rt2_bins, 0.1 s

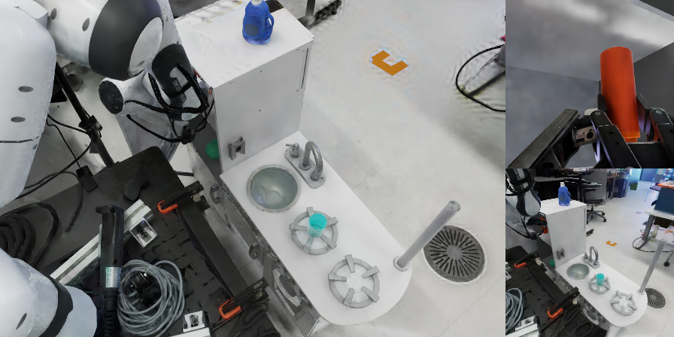R 510 441 272, 71 39 -59, -50 87 -3, 32. Camera 225 -308 1113, 27 45 -86, 86 -51 0

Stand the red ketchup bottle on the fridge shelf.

0 130 131 125 129 127 128 255
